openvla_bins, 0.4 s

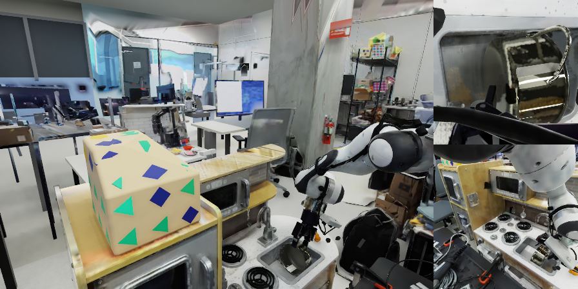R 347 441 1010, -39 92 -9, -69 -35 -64, 84. Camera 737, 0 -96 -27

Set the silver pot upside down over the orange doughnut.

128 127 128 129 128 127 120
